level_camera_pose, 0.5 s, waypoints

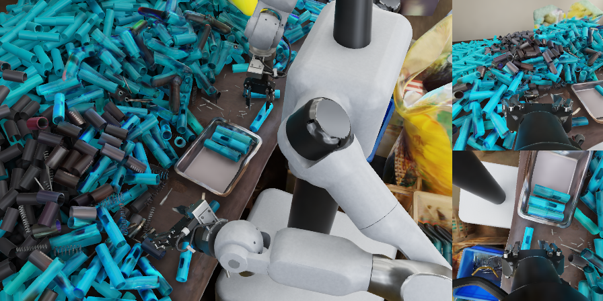R 102 1149 1087, 0 100 -2, -97 0 25, 48. L -153 1061 633, -62 58 53, 65 -2 76, 88. Camera 1217, 0 78 63, 100 0 0
R525787522500600498403500525048 L462765408438558553565498576088

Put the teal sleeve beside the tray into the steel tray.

R530791529500600499412500547050
